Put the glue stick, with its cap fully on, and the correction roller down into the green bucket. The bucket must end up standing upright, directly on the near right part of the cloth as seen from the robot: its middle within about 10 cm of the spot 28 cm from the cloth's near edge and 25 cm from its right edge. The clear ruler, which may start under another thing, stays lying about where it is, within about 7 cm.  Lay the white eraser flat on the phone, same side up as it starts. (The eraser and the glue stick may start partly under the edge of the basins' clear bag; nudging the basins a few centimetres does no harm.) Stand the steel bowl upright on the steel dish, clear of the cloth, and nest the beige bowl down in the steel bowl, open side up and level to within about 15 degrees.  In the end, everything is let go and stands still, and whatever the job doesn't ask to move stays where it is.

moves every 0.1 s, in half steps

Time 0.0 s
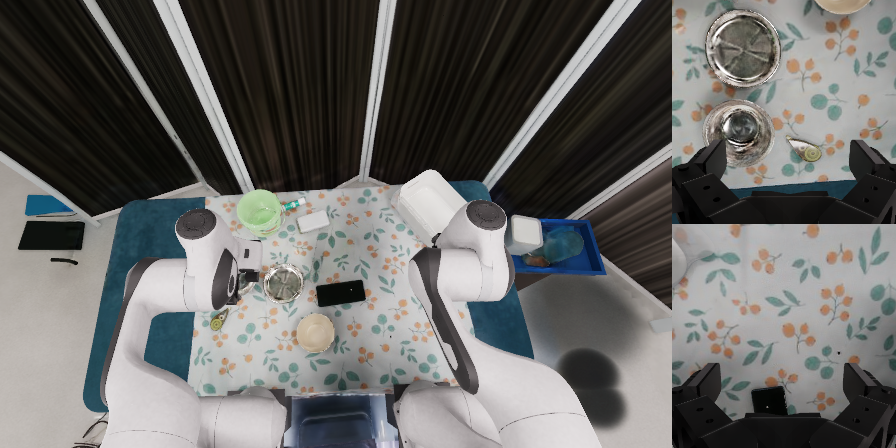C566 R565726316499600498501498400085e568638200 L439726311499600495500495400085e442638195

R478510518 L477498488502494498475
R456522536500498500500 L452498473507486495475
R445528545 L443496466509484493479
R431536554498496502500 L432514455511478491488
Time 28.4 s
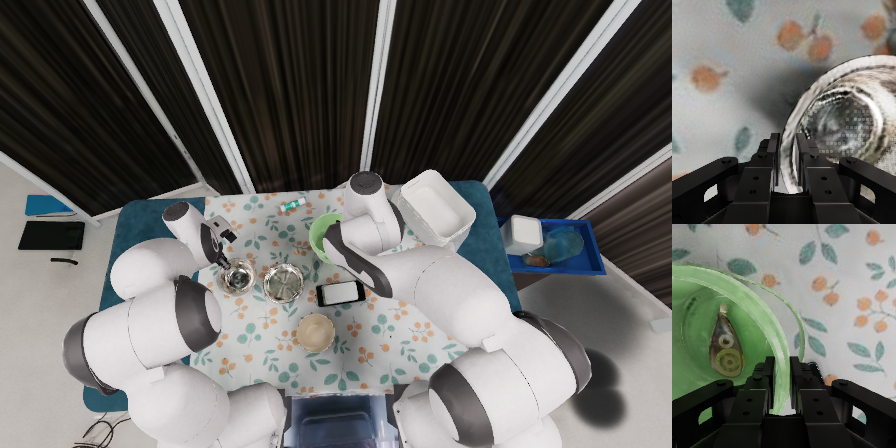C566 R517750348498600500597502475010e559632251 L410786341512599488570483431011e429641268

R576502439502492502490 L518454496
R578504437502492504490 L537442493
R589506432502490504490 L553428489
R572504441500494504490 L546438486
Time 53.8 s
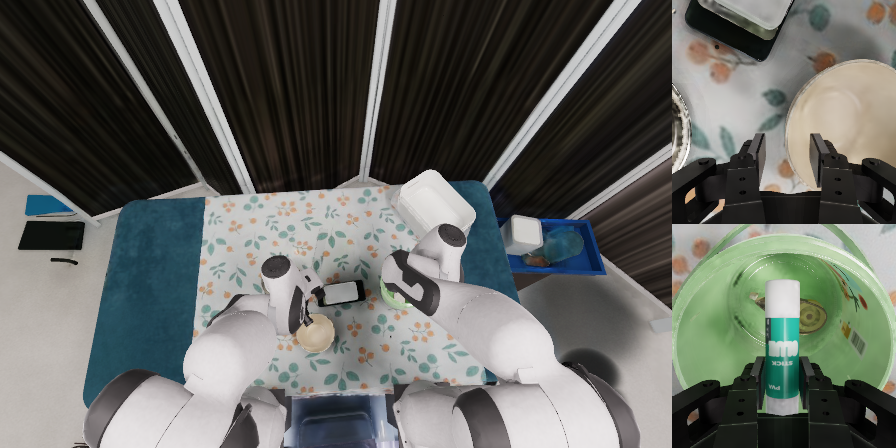C566 R550772319480598491539499408023e566631239 L477781297512598482556478420031e449631235

R498580498 L508526503500500500495
R498560498 L508518505500500500490
R500546500 L507514507500500498493
R500532502 L507512507500498498488
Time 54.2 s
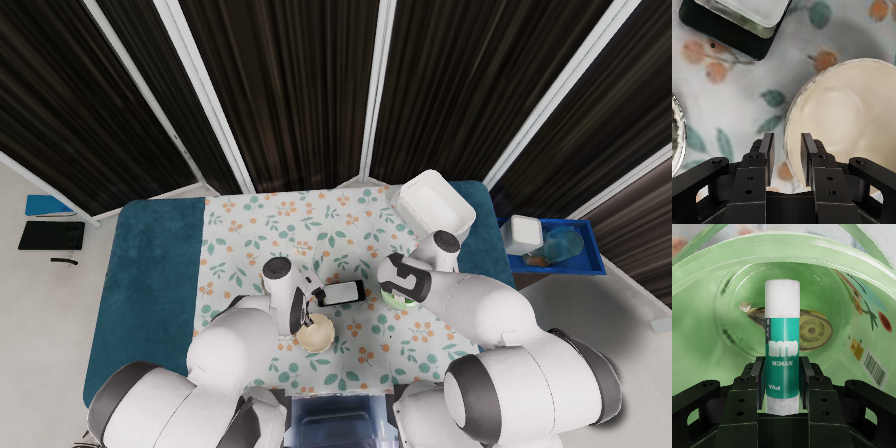C566 R550781318480597490539498408023e565632249 L477782297512597481556478420019e450631238

R498524502 L507512507500498500493
R498516504 L505512507500500500483
R498510504 L506510505500500500487
R498506504 L506504505500500500490
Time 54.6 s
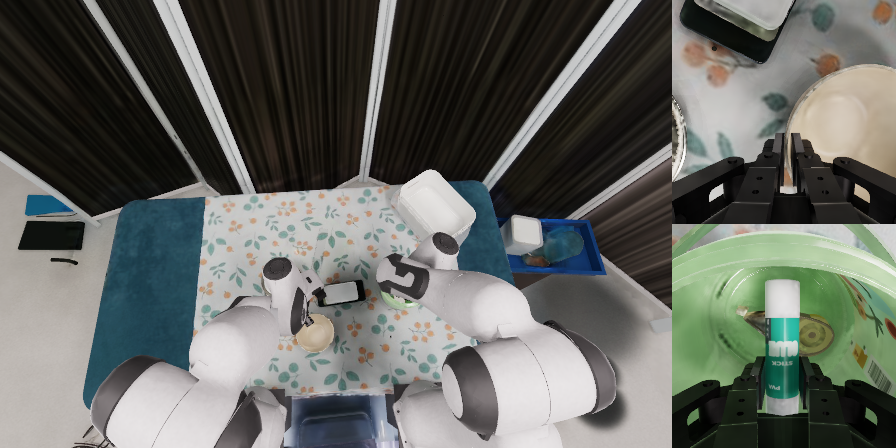C566 R550783318480597490539498408023e565632252 L478783298512598482556478420005e450631239

R497504506 L504502504498500500495
R499504506506498499514 L504488504498500500495
R500504502504498498511 L504474504498500500495
R500504498502500498511 L494448516
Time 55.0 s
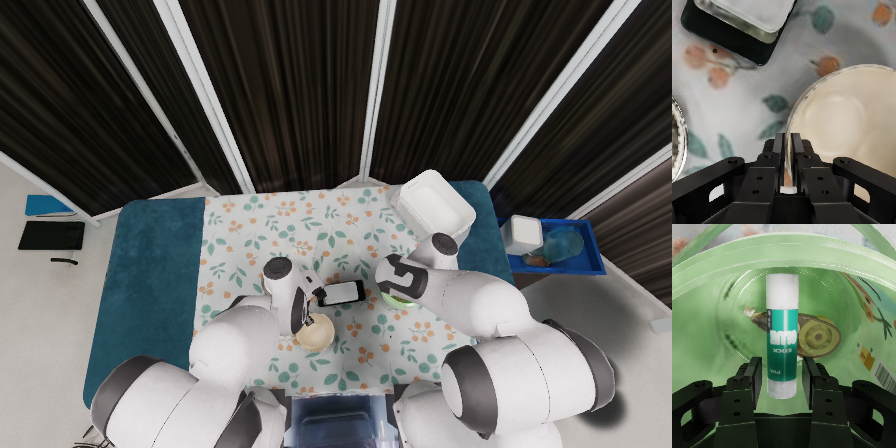C566 R550783319480598491539500408032e564632252 L478783298513598482556478420005e450631238

R500504496 L486422525
R500502496 L477416528
R501476494 L455406548
R501448494 L436404564
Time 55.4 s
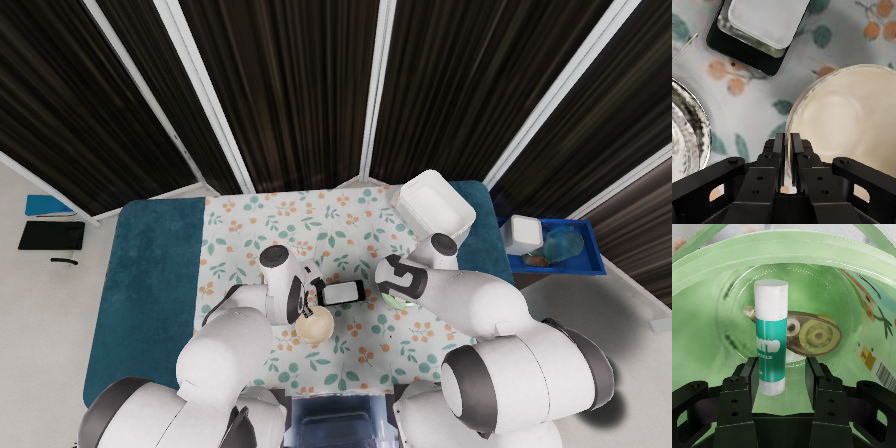C566 R550783319481598492540500408034e565632251 L477774304514597482555477420005e448631233

R501420494 L427416573
R503398492 L424428575
R505392490 L433442566
R509388489 L436454564
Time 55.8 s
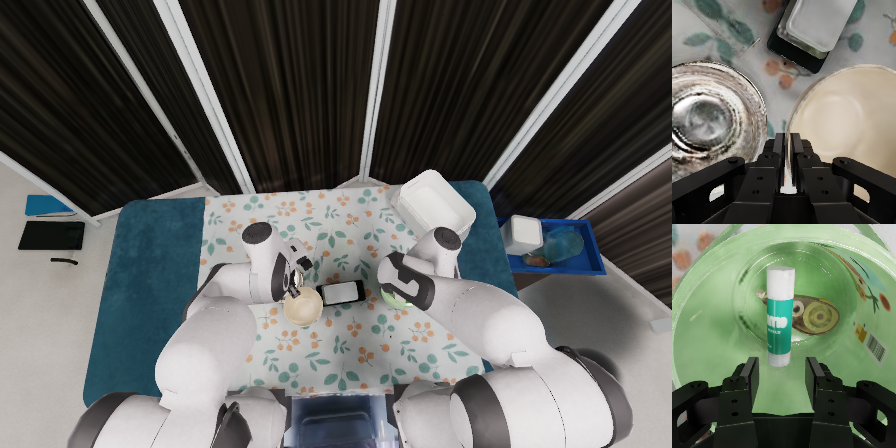C566 R548772320479598493540502409034e566631241 L468765315514598484557479420005e447631232

R513388487 L435462566494502503496
R515396487 L438470564494502503496
R517400490496502496540 L433478570494502503496
R519406490496502496540 L433484568492502503496
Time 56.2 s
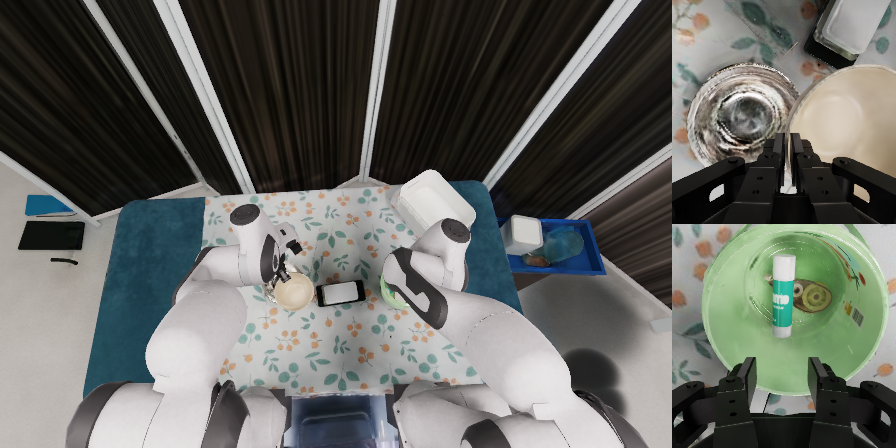C566 R547759320478597493541503409042e568631228 L461761326514598485557480420005e445631237

R521416490497504494540 L436488564492502503496
R521434490495504493539 L447490549492500503496
R523456488495504491530 L454500538492500503496
R523472488495504491521 L459506528492502503496
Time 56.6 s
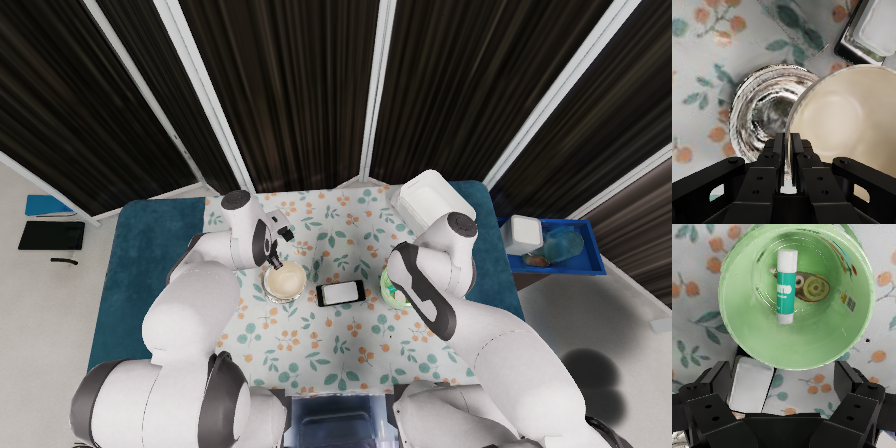C566 R547751320477597494541504409077e568632221 L456761334514598484557479421005e444632245

R523484488495504491512 L462510522494502503496
R523486488493504491500 L462510518494502503496
R523488488493504491500 L464506517496502504496
R523488488493504491500 L466504517
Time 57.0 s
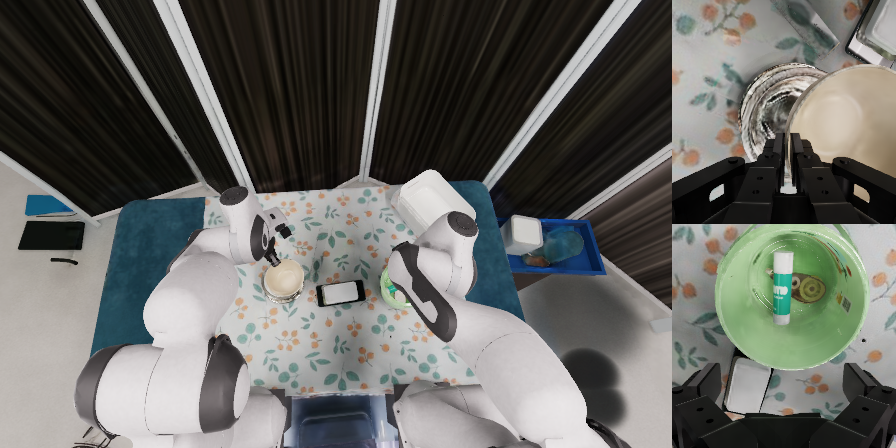C566 R548751319478597493541502409085e568632220 L454764336514597483557477421005e443633250

R519486492497504494500 L466502517
R511488495 L466502519
R504492496 L466502519
L468500515
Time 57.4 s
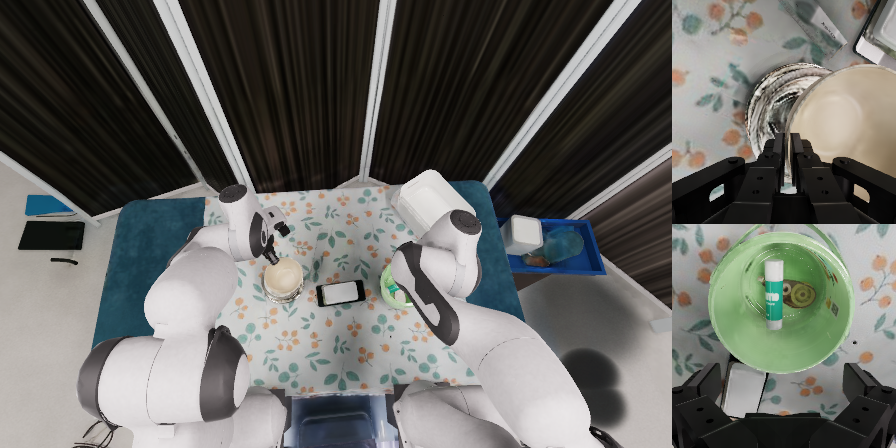C566 R550749319480598492539500408085e568632219 L453766338515597482556477421005e443634253

L471496511
R498504500 L471494507
R498504500 L473492505
R500504500 L473490505
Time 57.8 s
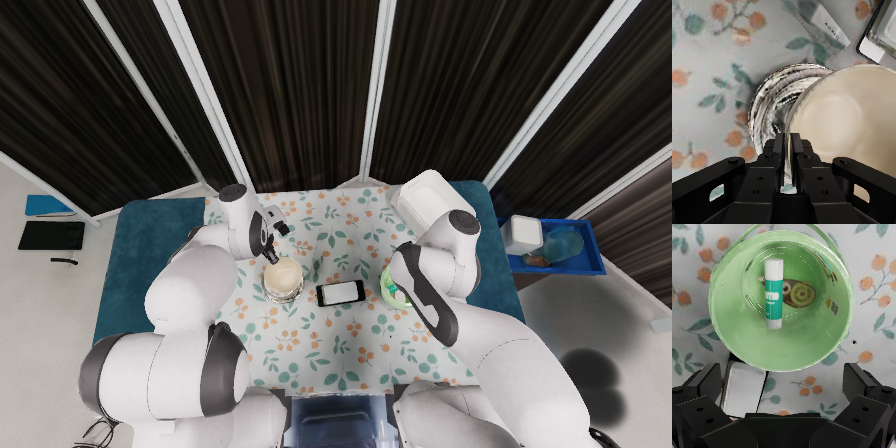C566 R550749319480598492539500408085e568632218 L453766339514597482556477421005e442634254

R500504500 L473490505
R500504500 L478490504
R500504500 L486492501
R500504500 L494494495
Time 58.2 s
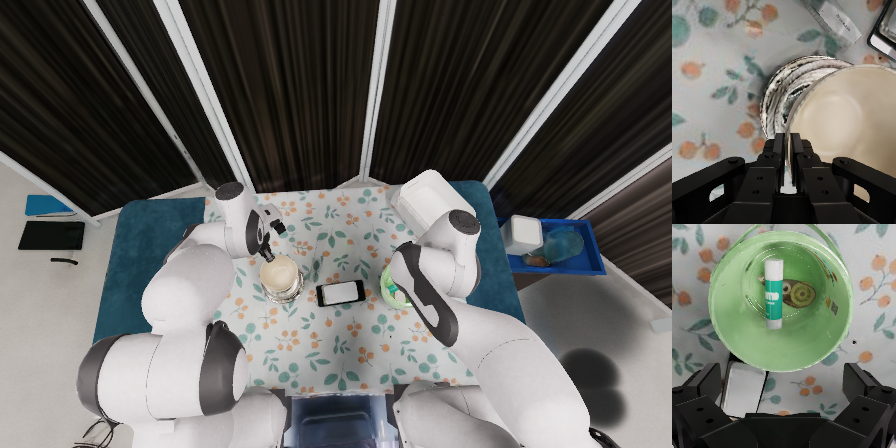C566 R550749319480598492539500408085e568632218 L449765340513598483557479420005e442634254

R500504500 L501496494
R500504500 L503496492
R500504500 L503496494
L502496496
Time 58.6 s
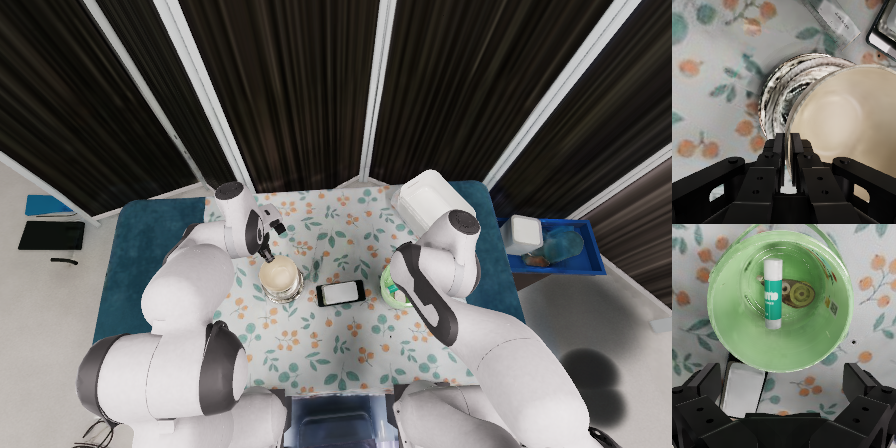C566 R550749318480598492539500408085e568632218 L449765340513598482556478420005e442634254

L502496498
hold
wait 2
L500522500
L500546502
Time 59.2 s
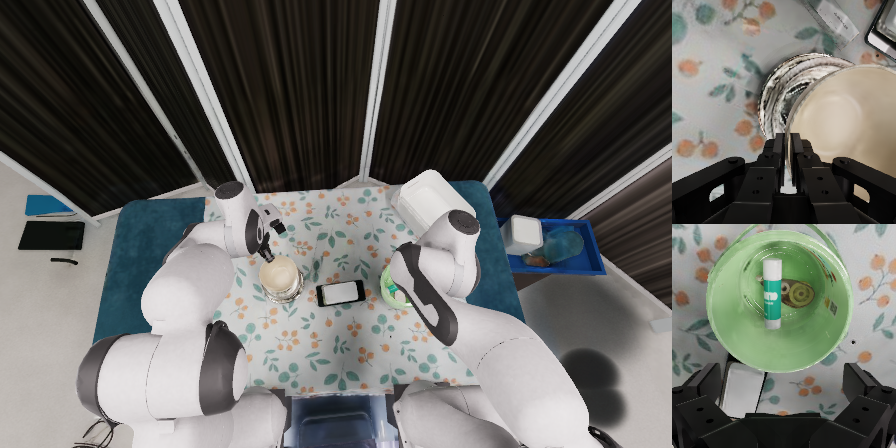C566 R550749318480598491539500408085e568632219 L449765339513597481556478420005e442634254

L500564502
L500578504
L500576504
L500566504
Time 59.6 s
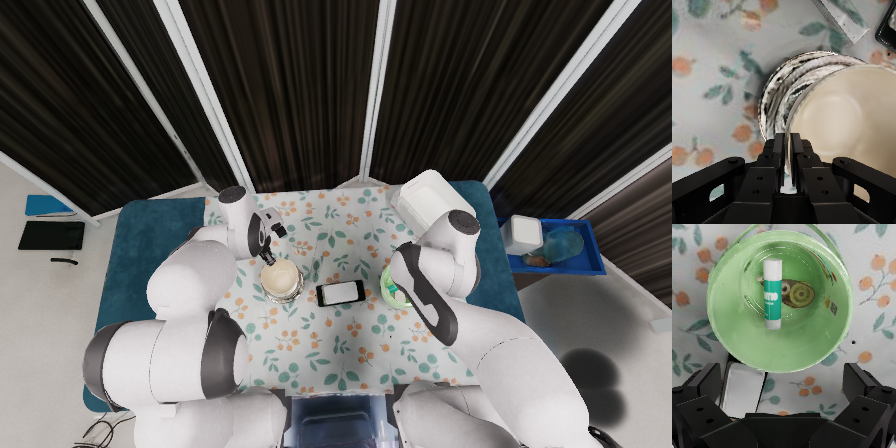C566 R550749318480598492539500408085e568632219 L449773339513597480557476421005e441636259

L499552506
L499540506
L501530506
L501522506
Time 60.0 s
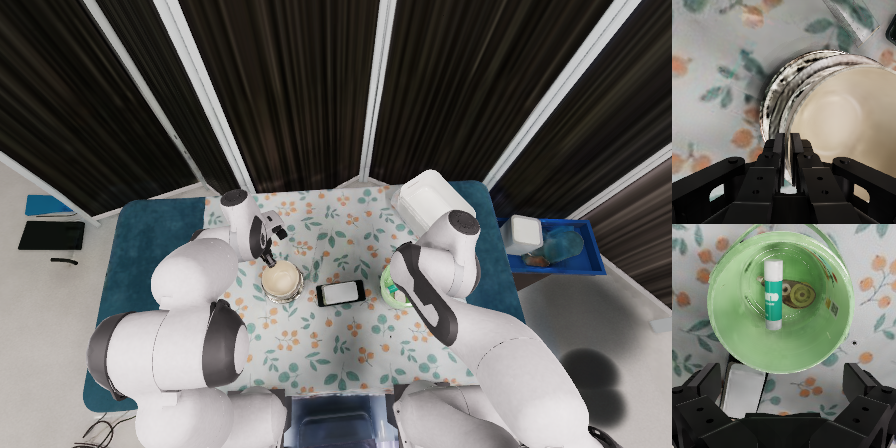C566 R550749319481598492539500408085e568632219 L449776339513597480557476421005e441637262

L501520506
L501518506
L501518506504504500519
L501518506504504500519
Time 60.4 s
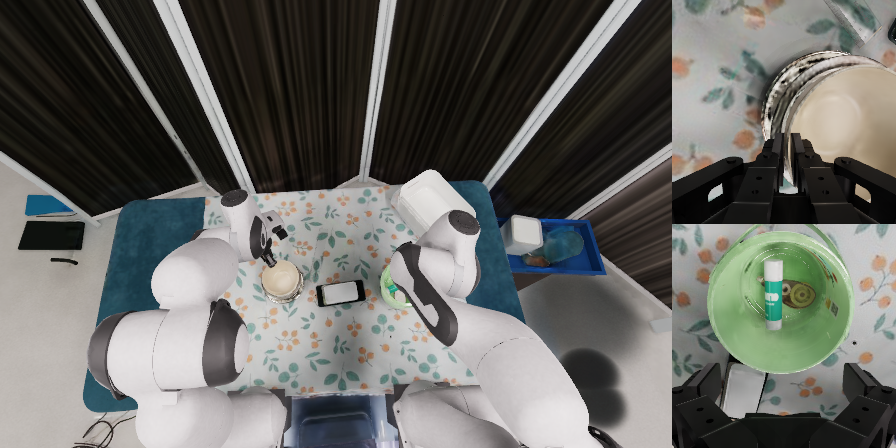C566 R550749319481598492539500408085e568632219 L449777339513597480557477421011e441637262

L502518504504502500518
L500514502502502500509
L496490502
L493464505
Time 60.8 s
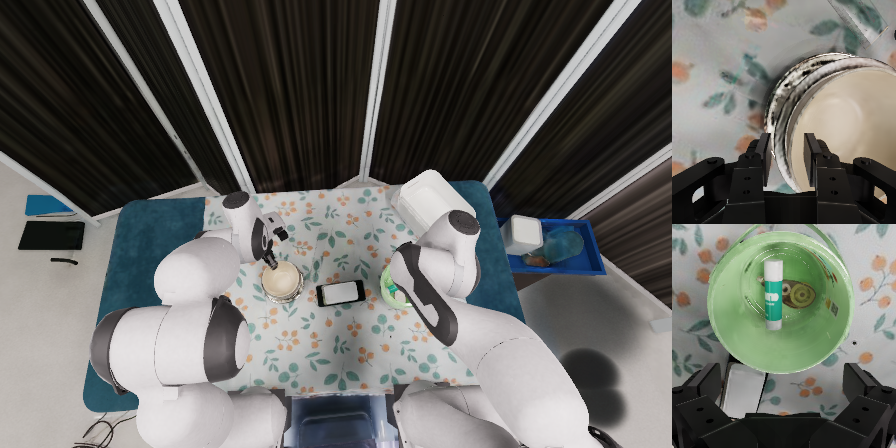C566 R550749319481598492539500408085e568632219 L449779340512597481556478420024e441637263

L489430513
L486400517
L489386507498500500540
L492382495498498500540
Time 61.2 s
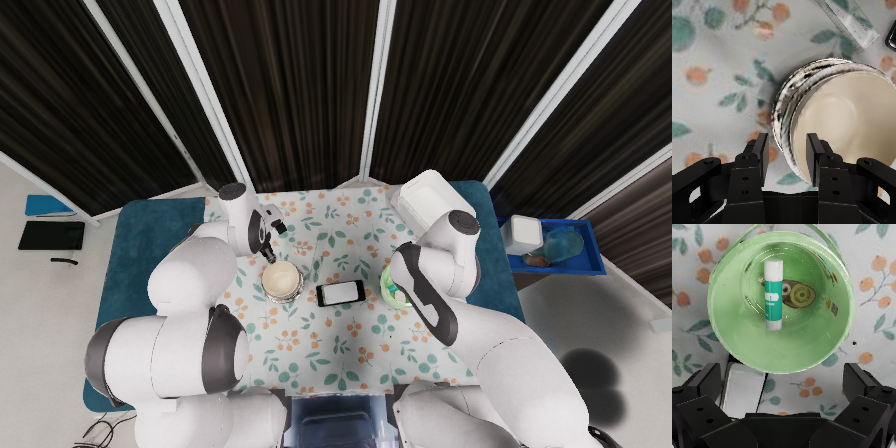C566 R550749319481598492540500408085e568632219 L449769343512598482555479419032e441636259

L495412487498498500540
L496442484496498500540
L496468484496498500540
L496482484494498499532
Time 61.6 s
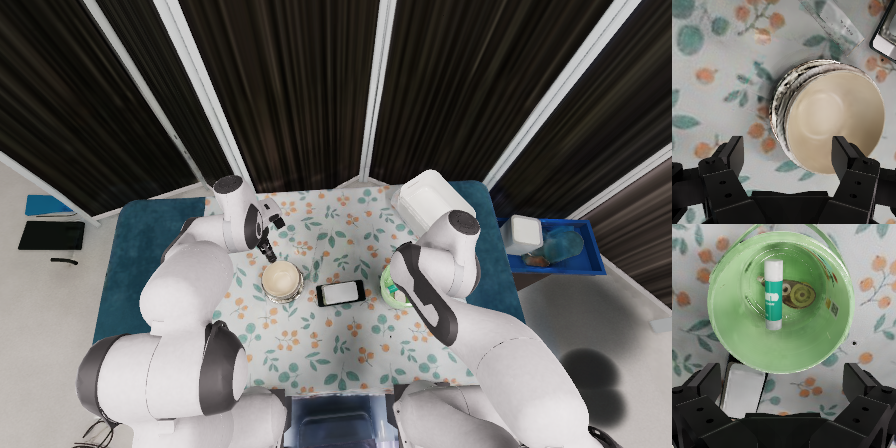C566 R550749319481598492540500408085e568632219 L449762343512598484555480419066e442634254

L496486484494496499524
L496486484494496499515
L495486487496496500506
L497486494
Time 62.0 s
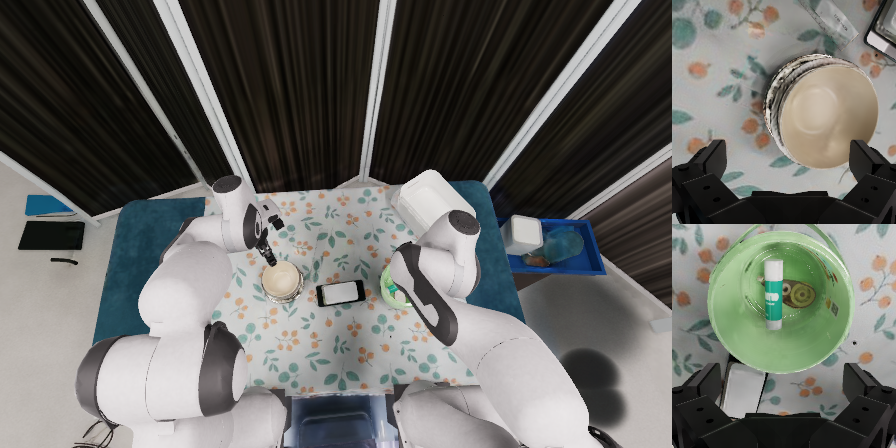C566 R550749319480598492539500408085e568632219 L448762341512597481555478420085e442634253

L498488498
L500492500
hold
hold
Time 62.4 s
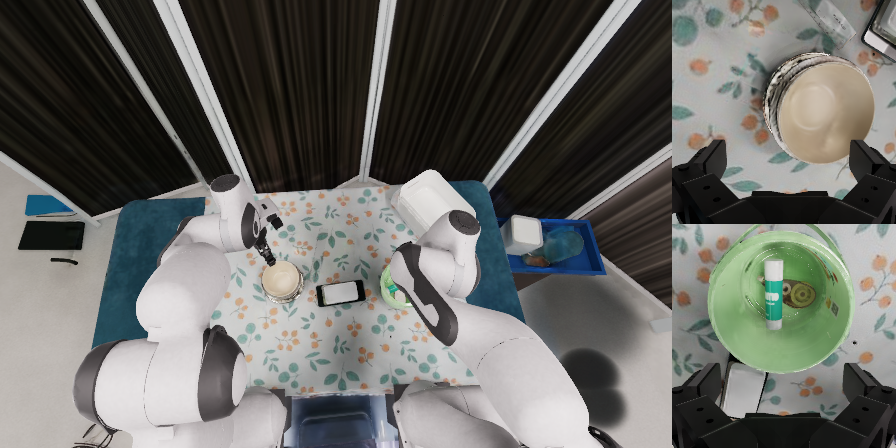C566 R550749319480598492539500408085e568632219 L448760341512597481556478420085e442633252

L502504500
L502504500
L502504500
L502504500
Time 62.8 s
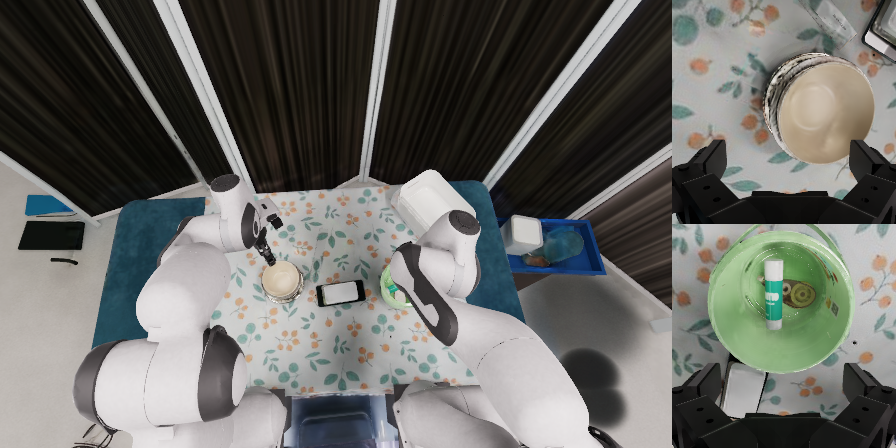C566 R550749319480598492539500408085e568632219 L448760341512597481556478420085e442633252

L502504500
L502504500
L502504500
L502504500
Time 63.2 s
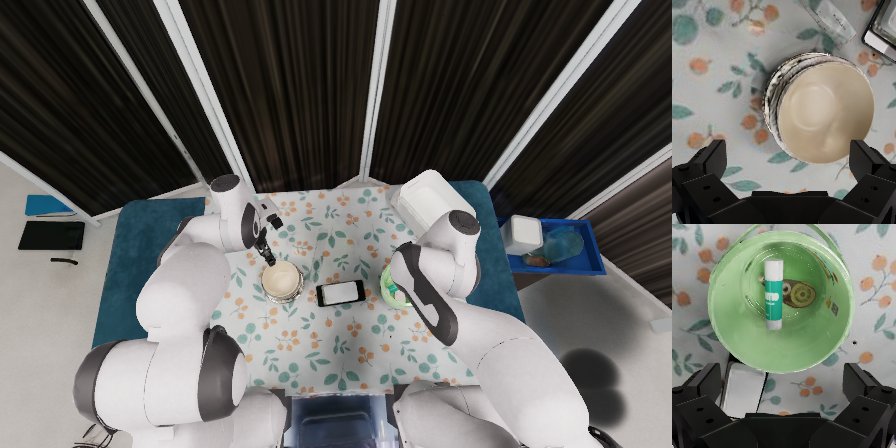C566 R550749319480598492539500408085e568632219 L448760341512597481556478420085e442633252

L502502500
hold
hold
hold
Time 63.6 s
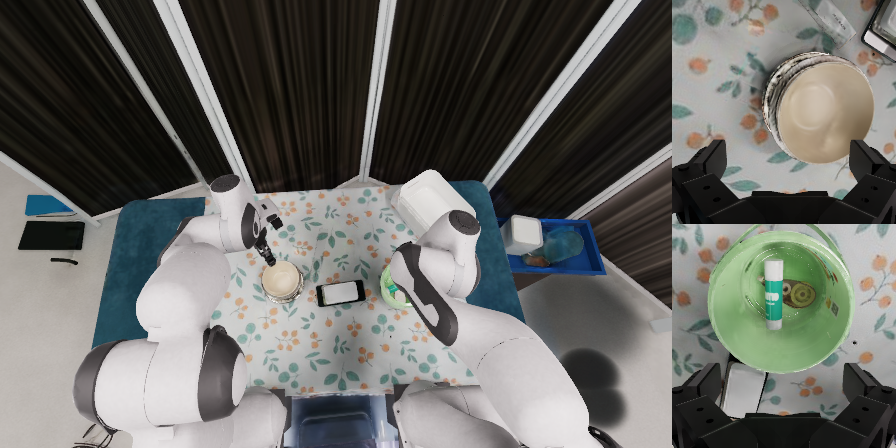C566 R550749319480598492539500408085e568632219 L448760341512597481556478420085e442633252

hold
hold
hold
hold
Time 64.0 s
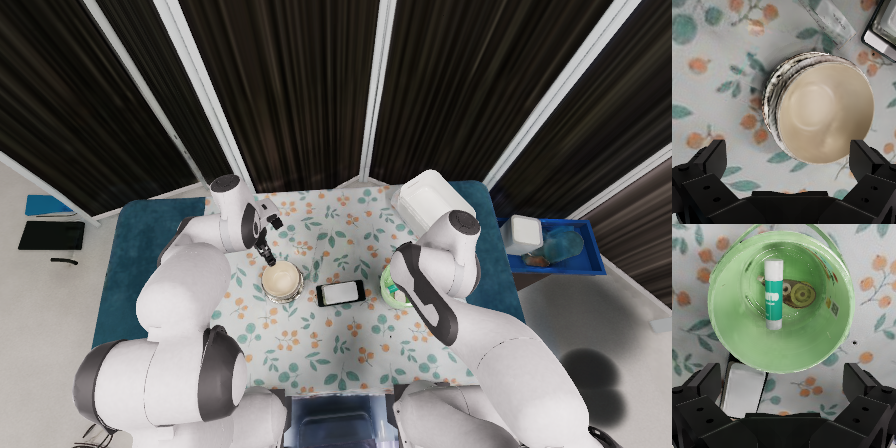C566 R550749319480598492539500408085e568632219 L448760341512597481556477420085e442633252

done
